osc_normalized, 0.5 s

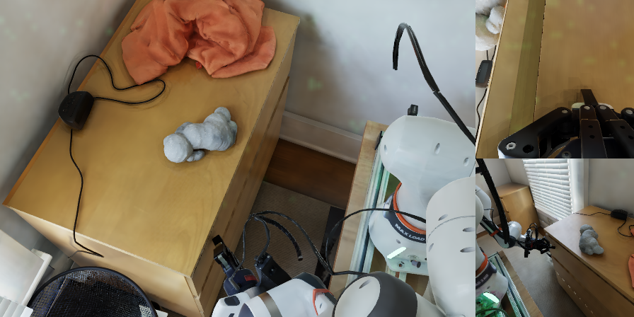R 385 123 -92, 68 -67 -29, -42 -3 -91, 0. Camera 226 430 1001, 15 -44 -89, -94 -33 0

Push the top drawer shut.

[-0.005, -0.003, -0.005, 0.006, 0.000, -0.005, 0.99]
